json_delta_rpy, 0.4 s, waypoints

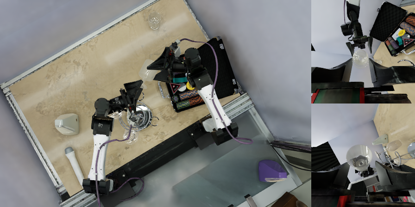R 356 -180 363, 58 78 -25, -40 0 -92, 87. L 326 -103 383, -16 -99 -6, -26 10 -96, 56. Camera 174 -78 1572, 5 -4 -100, -52 -86 1

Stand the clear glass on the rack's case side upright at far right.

{"right": {"position": {"x": 17.7, "y": 18.8, "z": 0.4}, "rotation": {"roll": 0.5, "pitch": -1.2, "yaw": 3.5}, "grip": 1.00}, "left": {"position": {"x": 0.7, "y": 1.2, "z": -0.3}, "rotation": {"roll": 0.2, "pitch": 0.1, "yaw": 0.1}, "grip": 0.49}}
